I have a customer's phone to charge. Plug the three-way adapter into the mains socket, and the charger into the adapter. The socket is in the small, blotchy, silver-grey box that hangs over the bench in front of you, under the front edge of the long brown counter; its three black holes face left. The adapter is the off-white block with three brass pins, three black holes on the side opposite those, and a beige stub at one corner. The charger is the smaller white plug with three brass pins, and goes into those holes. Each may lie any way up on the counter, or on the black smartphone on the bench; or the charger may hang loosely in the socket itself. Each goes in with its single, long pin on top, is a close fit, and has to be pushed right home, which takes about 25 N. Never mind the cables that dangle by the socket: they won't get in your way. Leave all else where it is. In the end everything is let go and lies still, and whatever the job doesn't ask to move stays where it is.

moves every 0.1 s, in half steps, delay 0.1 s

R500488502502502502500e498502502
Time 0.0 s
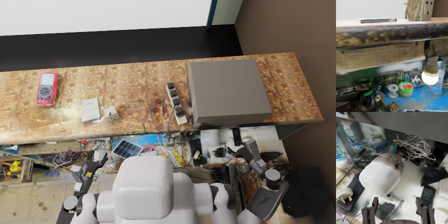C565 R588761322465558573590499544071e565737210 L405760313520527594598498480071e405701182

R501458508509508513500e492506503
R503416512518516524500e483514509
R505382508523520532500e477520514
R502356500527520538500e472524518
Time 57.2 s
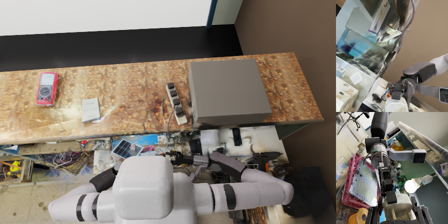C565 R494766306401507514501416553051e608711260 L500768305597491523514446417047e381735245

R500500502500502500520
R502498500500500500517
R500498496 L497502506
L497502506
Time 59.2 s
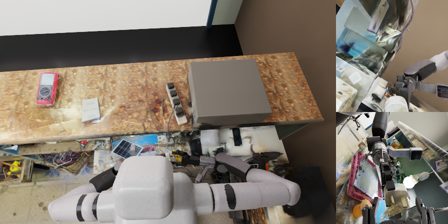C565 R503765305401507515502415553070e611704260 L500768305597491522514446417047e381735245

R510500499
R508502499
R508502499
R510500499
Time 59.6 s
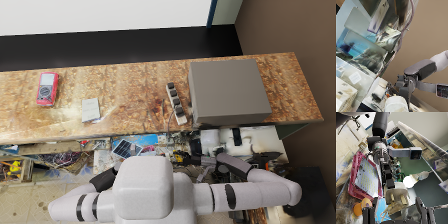C565 R504765305401507515502415553070e611703260 L500768305597491522514446417047e381735245

R510500499
R510502499
R510502499
R506502499
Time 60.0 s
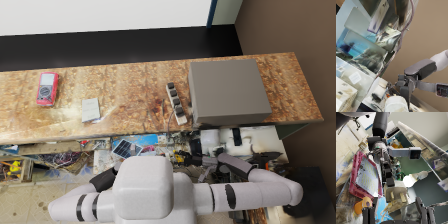C565 R506765305401507515502415553070e611702260 L500768305597491522514446417047e381734245

hold
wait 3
L484498503508502503490
L468494503516502505490
L447494510525504510490
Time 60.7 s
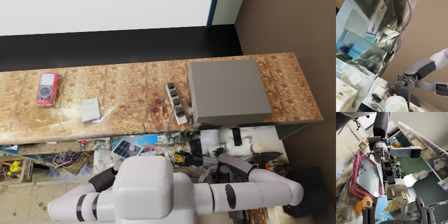C565 R506765305401507515502415553070e611701260 L496768305597491521514451414047e379733245

L437494509529506511490
L434500520533504511490
L438508523533506513490
L445518535531506511490
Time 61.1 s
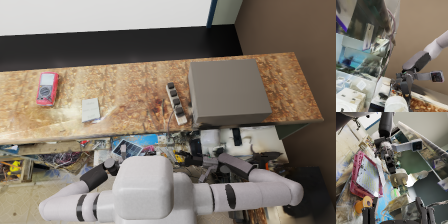C565 R506765305401507515502415553070e611701260 L484767307599494515513472405047e375728247

L450526546531506509490
L463532557528506506490
L475532560522506506490
L483528555518504504490
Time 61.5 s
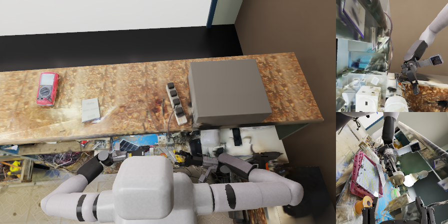C565 R506765305401507515502415553070e611701260 L476773317599496509509492401047e377730252

L491516533512502501490e522522520
L501510530506502501490
L505510531
L505508533504502502490
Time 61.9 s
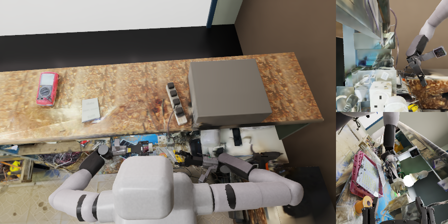C565 R506765305401507515502415553070e611701260 L475776324600496507507498400047e381734257

L504506526
L504506520
L505506514
L505504512502502500490e504496524
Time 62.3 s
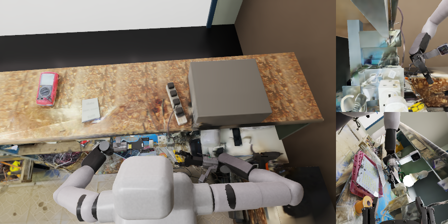C565 R506765305401507515502415553070e611701260 L475777328600497507507499400047e384736261

L505504512e502494526
L503506512
L503504512
L503502508
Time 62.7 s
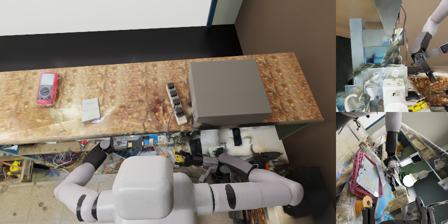C565 R506765305401507515502415553070e611701260 L475777330600497506506500400047e385735264

L504502504
hold
hold
hold
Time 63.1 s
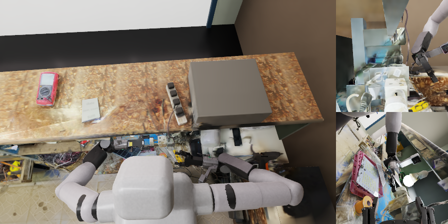C565 R506765305401507515502415553070e611701260 L476778331600497506506500400047e385736264

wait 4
L502500496
L504498494
L503500494
L498502496
L498504498
hold
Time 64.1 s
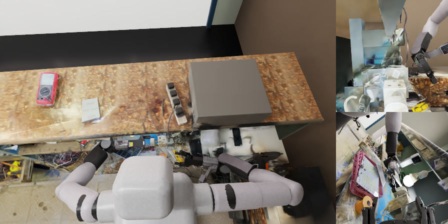C565 R506765305401507515502415553070e611701260 L476777330600497506506500400047e385736264

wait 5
L502500500
L506500501
L508498501
L508498501
L508496501
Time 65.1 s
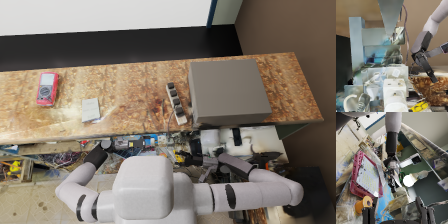C565 R506765305401507515502415553070e611701260 L477778330600497506506500400047e385736264

L506496501e497496510
L504498500e497494510
hold
hold
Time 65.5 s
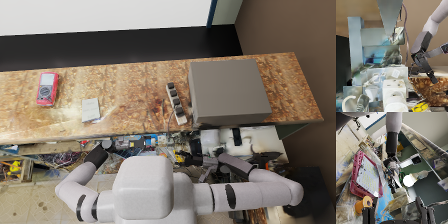C565 R506765305401507515502415553070e611701260 L478778330600497506506500400047e385735265

hold
hold
hold
hold
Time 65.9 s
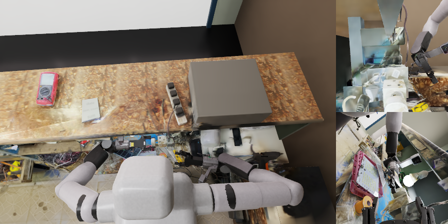C565 R506765305401507515502415553070e611701260 L478778330600497506506500400047e385735265

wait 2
L502498502
L506500501
L506500501
L508500499
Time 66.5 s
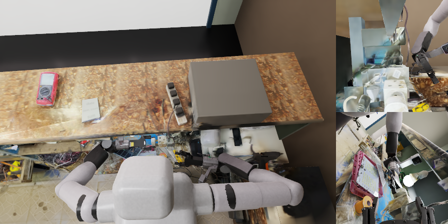C565 R506765305401507515502415553070e611701260 L478778331600497506506500400047e385735265

L506498499
L504498498
hold
hold
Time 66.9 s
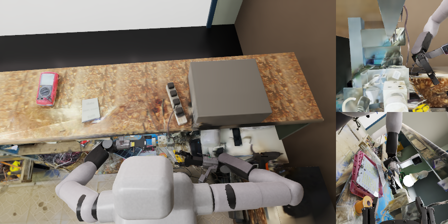C565 R506765305401507515502415553070e611701260 L479777330600497506506500400047e385735266

hold
L504500500
L508500501
L510500501
L510498499
L506498499
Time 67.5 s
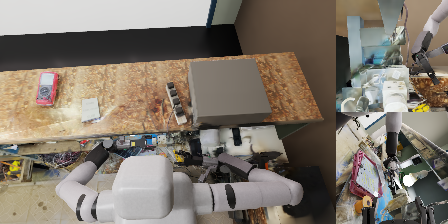C565 R506765305401507515502415553070e611701260 L480777331600497506506500400047e385736266

L502500500
hold
hold
hold
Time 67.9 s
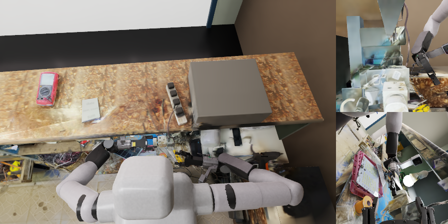C565 R506765305401507515502415553070e611701260 L481777331600497507507500400047e386736266

hold
L504498500
L506498501500496500490
L508500501
L506500499
L506500501
L508498501
